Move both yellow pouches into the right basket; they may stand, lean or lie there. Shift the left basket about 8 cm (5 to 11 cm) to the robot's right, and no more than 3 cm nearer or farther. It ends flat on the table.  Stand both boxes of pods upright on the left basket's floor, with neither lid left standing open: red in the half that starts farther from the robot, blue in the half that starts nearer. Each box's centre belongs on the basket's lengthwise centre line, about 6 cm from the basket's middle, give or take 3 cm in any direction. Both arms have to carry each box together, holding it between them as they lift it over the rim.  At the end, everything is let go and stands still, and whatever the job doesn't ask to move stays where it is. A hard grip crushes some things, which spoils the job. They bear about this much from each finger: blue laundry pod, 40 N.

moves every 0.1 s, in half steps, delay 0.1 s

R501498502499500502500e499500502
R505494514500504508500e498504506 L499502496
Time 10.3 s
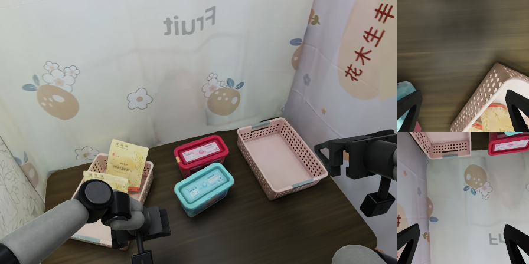C548 R573606336479562576403496476089e632627262 L468675312500600503403501475089e431581247

R505486526499508518500e499506512 L499502496
R507474541499514527500e497508518 L499502496
R507466552499516535500e497510526 L499502496
R508456560499518541500e494512531
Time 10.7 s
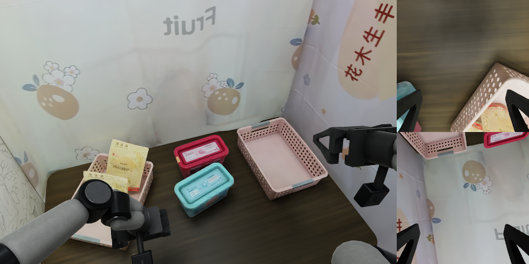C548 R573604341474560575403482481089e632628264 L468675312500600503403501475089e431581247

R511446567501518548500e492514537
R511438573503516551500e490512545
R510434579502516554500e488510551
R507430581502516554500e485508554
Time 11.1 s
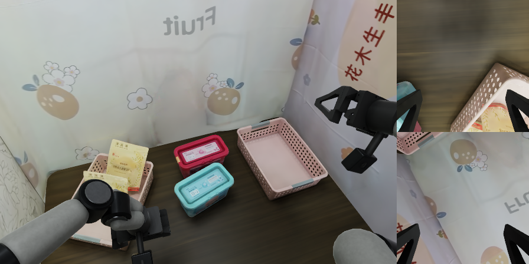C548 R574593357462549578416447493089e630631274 L468675312500600503403501475089e431581247

R501428579502514554500e482504557
R495426578502512552500e482500559
R492426576503510549500e479496561
R487428571504508547500e477494560
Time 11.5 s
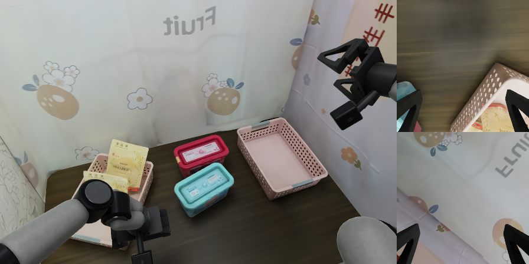C548 R572581371454536581437422498089e627631284 L468675312500600503403501475089e431581247

R483430564503508542500e477490556
R479436554503506536500e476488551
R477442546504504532500e477486546
R477450539503504528500e479486540
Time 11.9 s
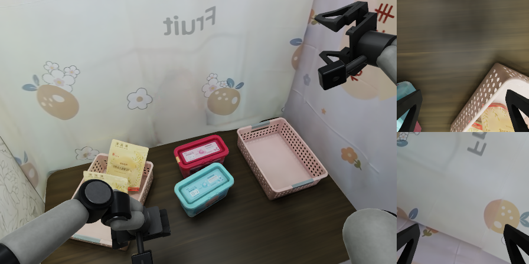C548 R566568384448519583463407499089e622629295 L468675312500600503403501475089e431581247

R481460532501504521500e483488533
R485470523500504515500e485490525
R496480514502504509500e492494514
R502494509e496498505
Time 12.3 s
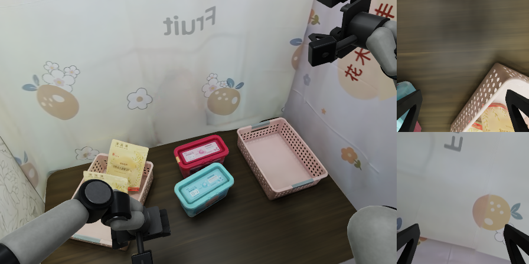C548 R562562388448514584473404499089e619627300 L468675312500600503403501475089e431581247

R505502505
R505504505
R505504505
R505504505
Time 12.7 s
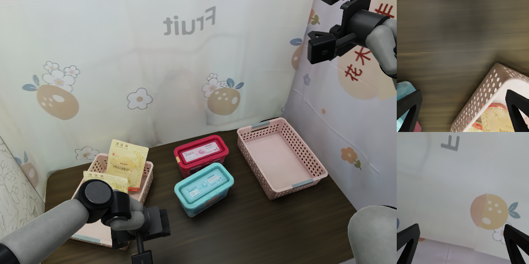C548 R562561389448513584474404498089e619627301 L468675312500600503403501475089e431581247

R503504505
R501504502
R501502502
hold
L489488516500492500500
L477476531498484499500
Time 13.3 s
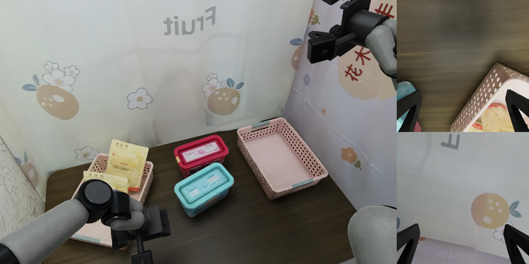C548 R562561389448513585474403499089e619627301 L468675312500600503403501474089e431580247

L456458556498474499500
L448450569498468499500
L451454565498468501500
L458462557496470501500
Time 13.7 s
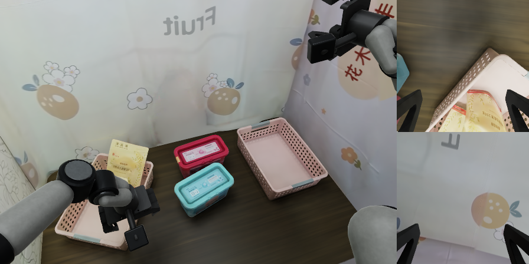C548 R562561389448513585474403499089e619627301 L458666324502600501411502454089e432579251

L472474540496478499500
L468474543498474499500
L462472550496466499500
L471480538498476499500
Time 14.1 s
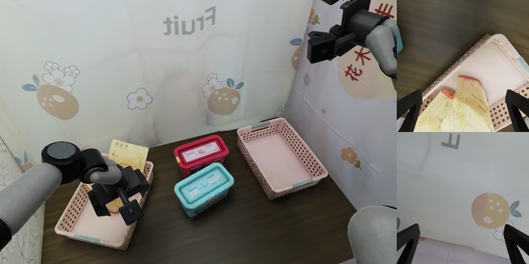C548 R562561389448513585474403499089e619627301 L452661333503600498422502438089e433580255

L477484533498478499500
L473486538496470499500
L459486545494460498500
L463488544494462498500
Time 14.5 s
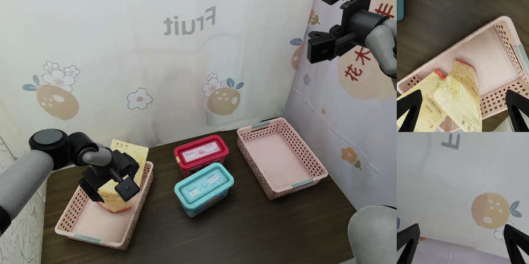C548 R562561389448513585474403499089e619627301 L447657340505600498433501426089e434580258

L467498539494462498500
L467504537495464496500
L466508534495464496500
L467510530494464498500
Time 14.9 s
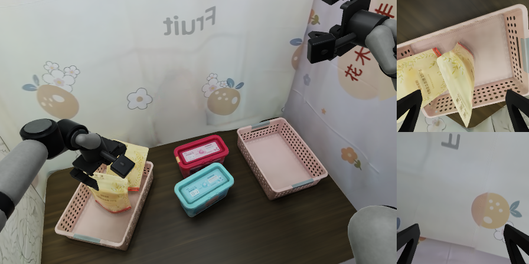C548 R562561389448513585474403499089e619627301 L438656349507600497458500409089e435583264

L483510518494478498500
L488508513495484496500
L486508515497482497500
L482508514496480499500
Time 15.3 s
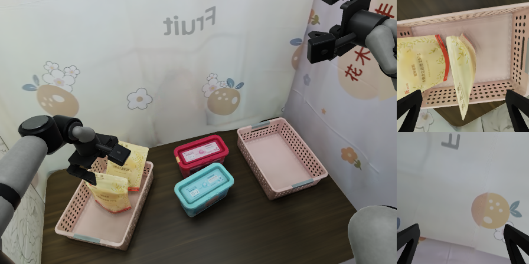C548 R562561389448513585474403499089e619627301 L435657353509600496471499404089e436585268

L487508509496486499500
L492506508497490497500
L492506506497490497500e511496513
L493506504496490499500e511492513
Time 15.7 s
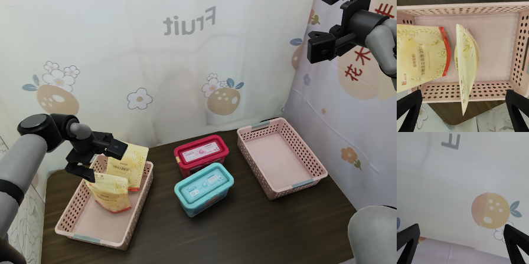C548 R562561389448513585474403499089e619627301 L432658355511599495479498402089e437586270

L494502507498492501500
L496496514502492501500
L493496511501492498500
L492498506501494498500
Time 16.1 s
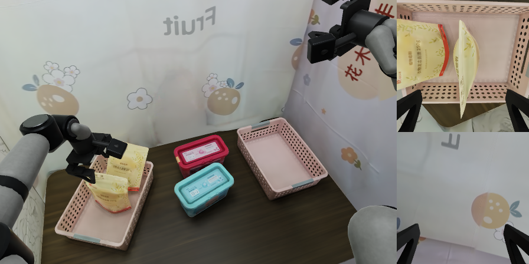C548 R562561389448513585474403499089e619627301 L431659356510599494483496402089e438586272

hold
hold
hold
hold
hold
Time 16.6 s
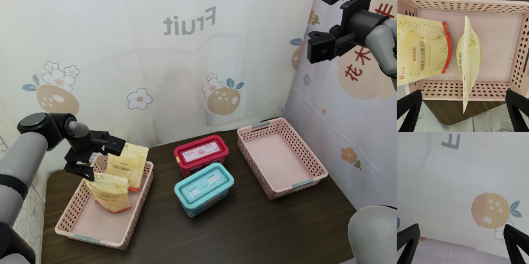C548 R562561389448513585474403499089e619627301 L431659357511599496484497401089e438586272

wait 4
L502510499500500500491
L504520499500500500491
L508526500500502500484
L510532501500504500489
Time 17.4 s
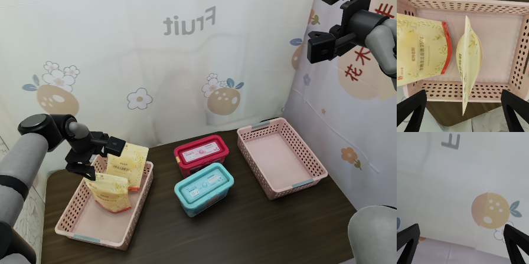C548 R562561389448513585474403499089e619627301 L431660357512599495485497401077e438587272

L508534500499504502483
L504532499501502502490
L502532499502502501485
L503530497502502501490
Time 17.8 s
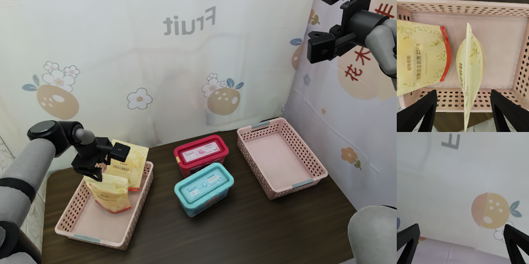C548 R562561389448513585474403499089e619627301 L433666356512599495484497401055e439589273

L503530497499502502485
L501530498499502502491
L502528501502502501488
L499528498502502501493
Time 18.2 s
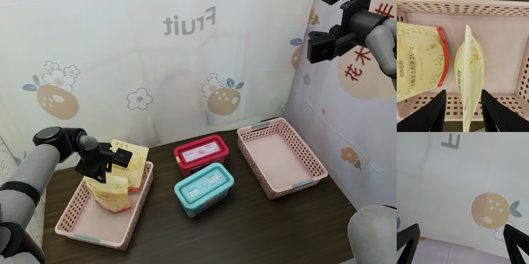C548 R562561389448513585474403499089e619627301 L433672356512599495484497401034e438591274

L495516496501500502466
L496508499499500502471
L499500502502502501485
L499502502502502501494
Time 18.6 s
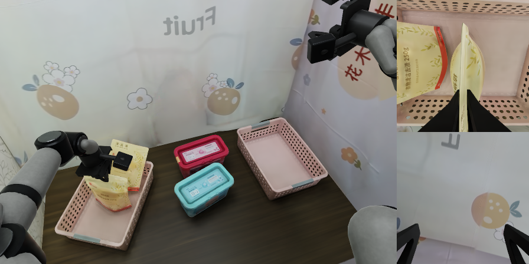C548 R562561389448513585474403499089e619627301 L433674355511599494484496401006e438592274

L499502502502502501495
L499504502502502501495
L499478502
L499454502
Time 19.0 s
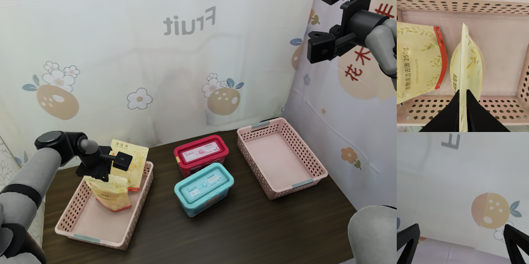C548 R562561389448513585474403499089e619627301 L433674355511599494483496401005e438592274

L501418502
L502388507
L507372512
L518376511
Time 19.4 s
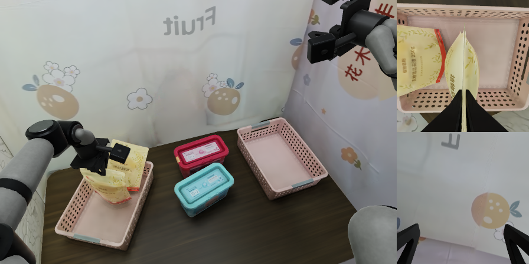C548 R562561389448513585474403499089e619627301 L434658354511599493483495402003e438585271

L543386510
L559392510
L556414509e522446494
L542434505e524454496
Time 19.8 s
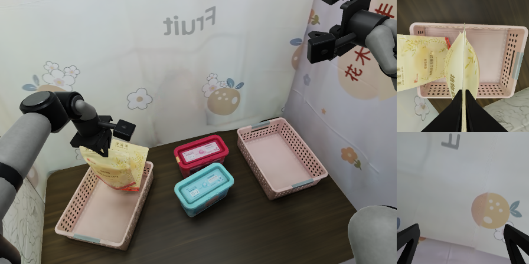C548 R562561389448513585474403499089e619627301 L443639356512599494482496402003e440576269

L519460505
L507478506
L503490503
L503492503
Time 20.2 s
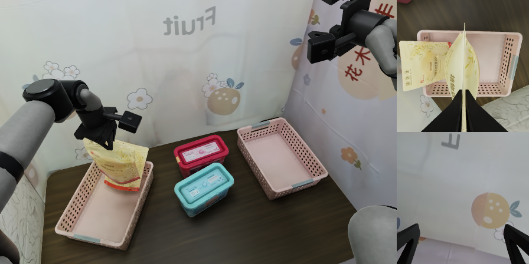C548 R562561389448513585474403499089e619627301 L445636356511599494483496402003e442572268

L503492503
L503492503
L501492502
L502492501
L502494501
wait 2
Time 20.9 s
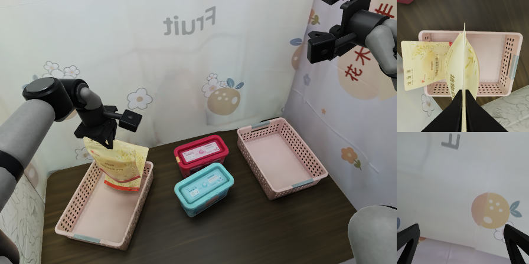C548 R562561389448513585474403499089e619627301 L445635356511599494483496402003e442572268

hold
L511502505e501500504
L537508523502500499498e508504515
L579514544507502496498e516510531
L626522561512504493498e525514546
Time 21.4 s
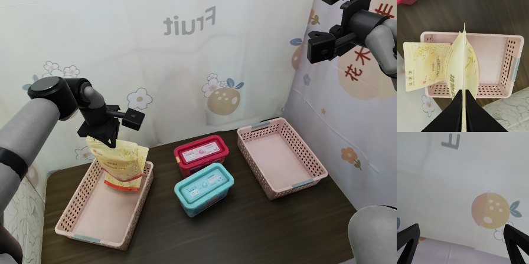C548 R562561389448513585474403499089e619627301 L451636360512599496484498401003e444573272

L664530569514506494498e534520557
L689534566515506492498e546524566
L712532558517506492498e555526571
L728528545517506492498e564528571
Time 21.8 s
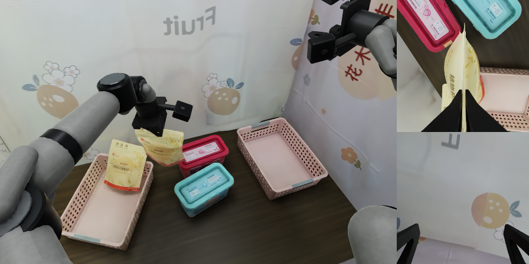C548 R562561389448513585474403499089e619627301 L486640373517598507484510402003e453576283

L737520527519506491498e573530567
L739510507521506491498e578528563
L732502486521506491498e583528554
L717494470521506491498e584526548
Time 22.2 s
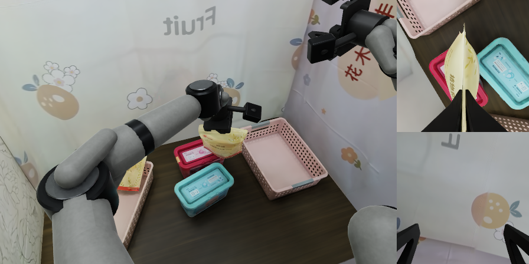C548 R562561389448513585474403499089e619627301 L526642376522596518484522404003e465581293

L696486456521506491498e581522537
L669480449521504493498e577520529
L643478448519504493498e569516521
L615476452516504494498e558514516
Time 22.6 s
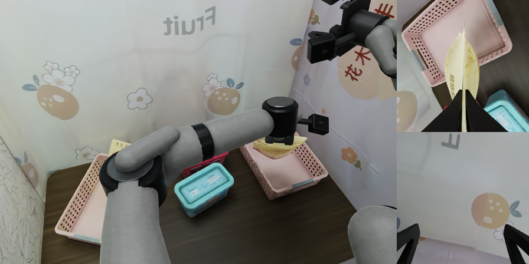C548 R562561389448513585474403499089e619627301 L566638366527591532483537409003e482584301

L581482462512502495498e543512510
L547488480509502496498e526508505
L518494496e508504502
L503500505
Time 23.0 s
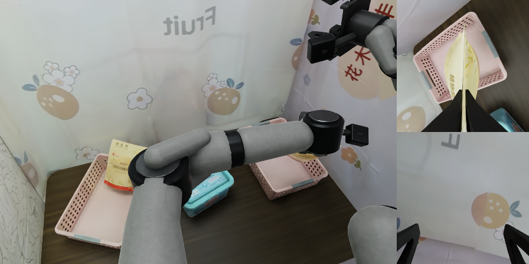C548 R562561389448513585474403499089e619627301 L577636359530589535482541411003e489585302

L501500504
L498500506
L498500506
L501500504
hold
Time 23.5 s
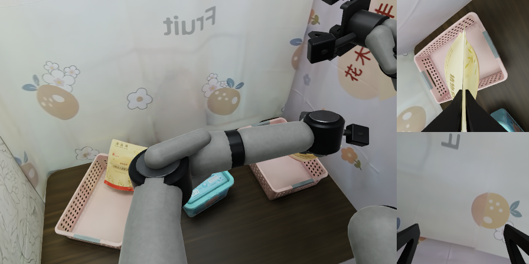C548 R562561389448513585474403499089e619627301 L577636360530589536482542411003e489585302

hold
hold
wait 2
L499526504498498499498
L500552508499496498498
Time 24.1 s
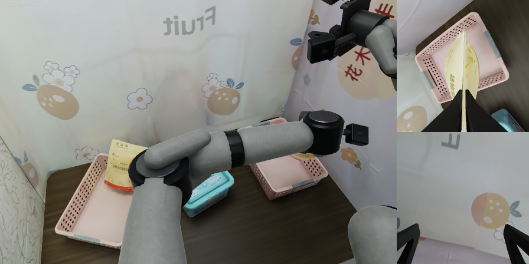C548 R562561389448513585474403499089e619627301 L577636361530588537483543411003e489588303

L497572512499494498498
L497578510497494497498
L502564509
L506562510499498498498
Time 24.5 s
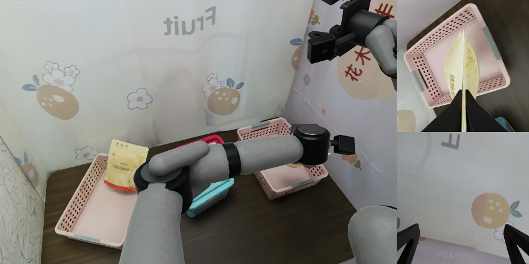C548 R562561389448513585474403499089e619627301 L576650362529588537487542410003e489595304

L506568508
L504564507501498498498
L504566507
L507570506
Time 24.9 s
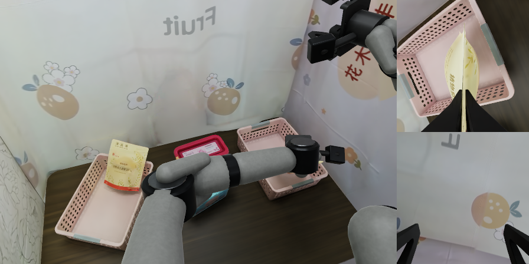C548 R562561389448513585474403499089e619627301 L576664365530588538489543410003e491603304

L507560504
L506550502
L507542504
L505524504498500499528
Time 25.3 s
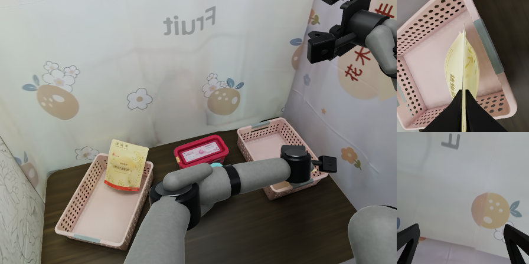C548 R562561389448513585474403499089e619627301 L577674366530587539489544411003e493608303

L501514498496500501528
L497510497496500501521
L497510495
L497508495
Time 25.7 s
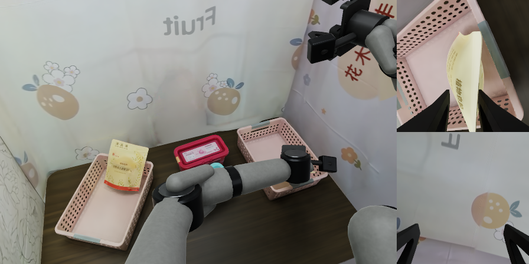C548 R562561389448513585474403499089e619627301 L577674367531587539489544411029e493609303

L497508495
L499508498
L492488492
L488470482
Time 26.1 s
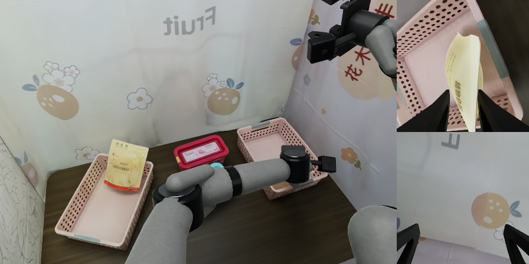C548 R562561389448513585474403499089e619627301 L577675366531587538489543410029e492608303

L482446476
L472434480
L465422482502498501506
L462418481501498502506
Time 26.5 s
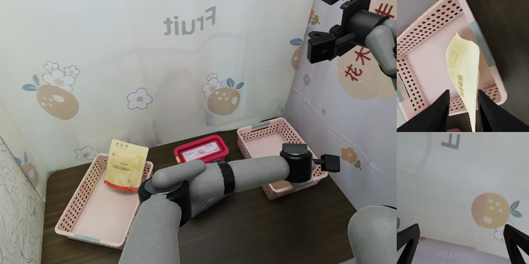C548 R562561389448513585474403499089e619627301 L574663360531587537488542410032e486603303

L457416482
L459418483
L466436487
L474452491
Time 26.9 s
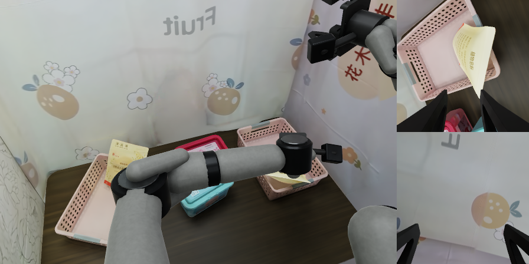C548 R562561389448513585474403499089e619627301 L567648357531587538488543410034e479595302

L485476494
L493490496
L499498496
L499498496
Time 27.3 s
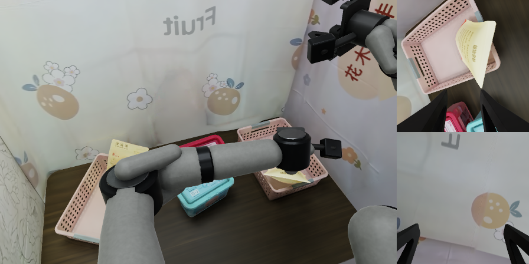C548 R562561389448513585474403499089e619627301 L565645357530588538489543410034e476592301

L499498496
L499498496
hold
hold
hold
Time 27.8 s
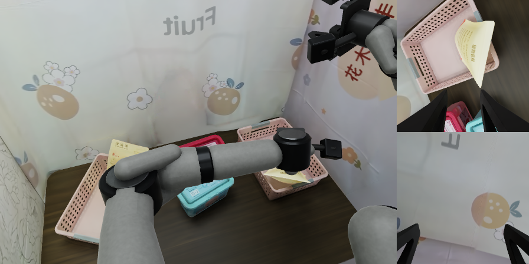C548 R562561389448513585474403499089e619627301 L565645356530588538488542410034e476592301

hold
L499500504502502501500e498500499
L493502517508504502500e495498496
L484502535519506505500e491492495
L475504555528510510500e489488493
L462504571536514514500e486484490
L452502576543518518500e481482487
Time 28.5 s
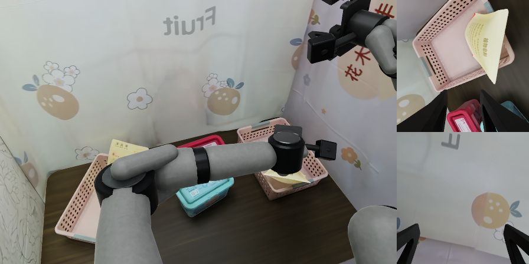C548 R562561389448513585474403499089e619627301 L562646363529583547480553418034e475590300

L447504573546524523500e479478486
L440506569545530527500e478476484
L433506563543536532500e476472481
L424514550540540536500e475470477
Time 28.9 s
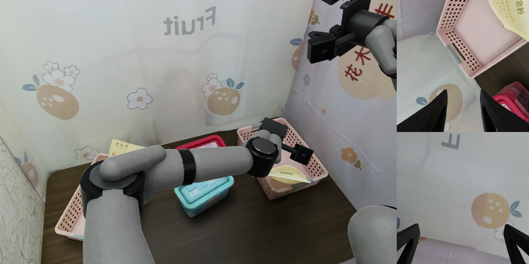C548 R562561389448513585474403499089e619627301 L553647375528571565456569443034e471586297

L414524533535544540500e476468475
L402536517527548545500e474468472
L387544503518548548500e475468470
L371554488509546552500e475468468
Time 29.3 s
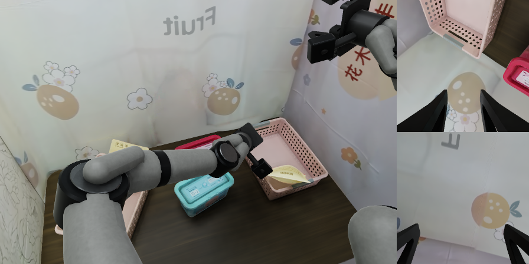C548 R562561389448513585474403499089e619627301 L534656379532566568420557483034e465580291

L356558471500544554500e477468469
L341558459492540554500e478468467
L327552449484534550500e480470468
L323544443479526548500e482474468
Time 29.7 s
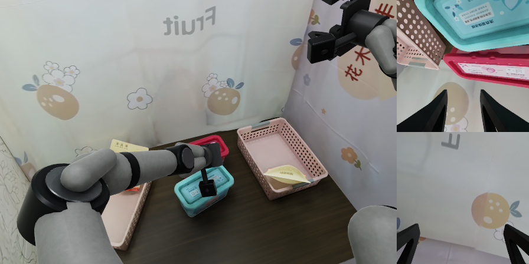C548 R562561389448513585474403499089e619627301 L504669370524580555403523508034e461574285

L324532438477520546500e483476471
L337520437477516539500e487478472
L353510439478512534500e490482477
L377502450480506528500e491486481
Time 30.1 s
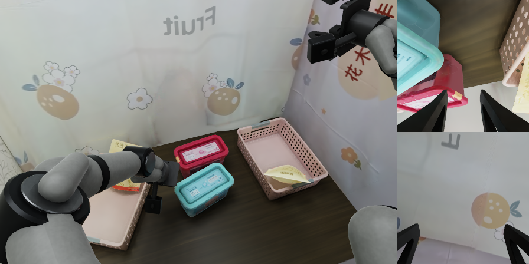C548 R562561389448513585474403499089e619627301 L474675358507591541401499517034e458570280

L411498461484504521500e494490486
L446498477491502512500e498494491
L475498491496502505500e499496496
L492498498
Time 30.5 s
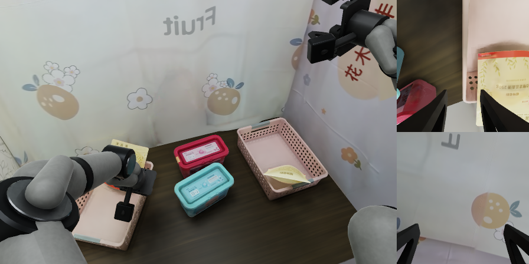C548 R562561389448513585474403499089e619627301 L459675351496595532403489520034e457568277

L496498501
hold
hold
hold
L496514501
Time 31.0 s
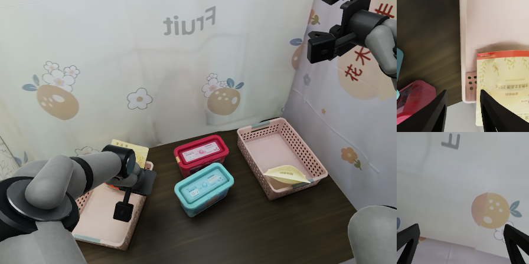C548 R562561389448513585474403499089e619627301 L459675351496595532403489520034e457568278

L495528505
L496544507
L505552505e483542516
L502554507e482544514
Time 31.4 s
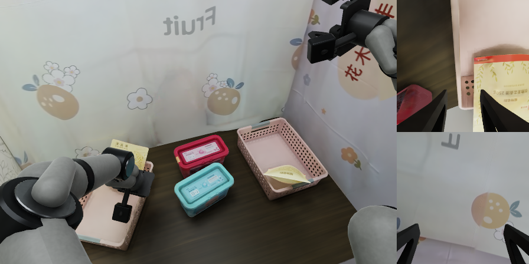C548 R562561389448513585474403499089e619627301 L458681353496594532403488521034e456572280

L498552506
L489548501499496502496
L497542503
L503526503500500500467
